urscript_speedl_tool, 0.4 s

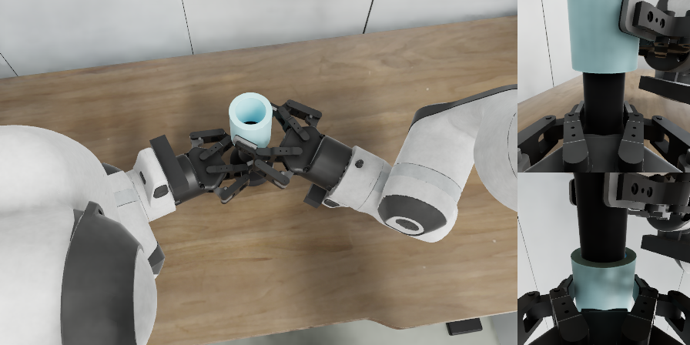R -11 684 375, -89 -17 42, -43 -1 -90, 61. L -14 777 376, 89 8 45, 45 0 -89, 41. Camera 848, 0 92 39, 100 0 0

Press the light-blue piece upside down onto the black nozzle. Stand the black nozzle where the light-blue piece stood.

speedl(in_tool([0.065, 0.000, -0.012, 0.00, 0.00, 0.00]), a=5) # right
rq_move(193) # right
speedl(in_tool([0.000, 0.000, 0.000, 0.00, 0.00, 0.00]), a=5) # left
rq_move(253) # left
